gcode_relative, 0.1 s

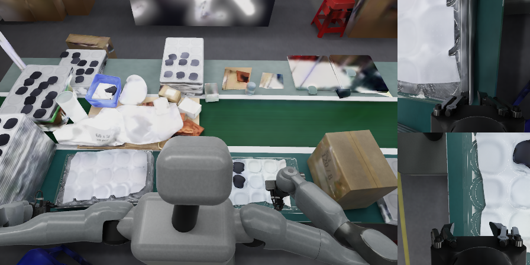R 206 -416 128, 0 -7 -100, 100 1 0, 70. L 166 687 80, 35 -1 -94, -93 -7 -35, 18. Camera -187 -49 1340, 55 1 -83, 2 -100 0

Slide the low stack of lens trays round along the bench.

T1 G91 G1 X0.0 Y0.0 Z0.0 A0.0 B0.0 C0.0 S70.5
T2 G91 G1 X-8.4 Y0.5 Z12.2 A0.0 B0.0 C0.0 S24.2
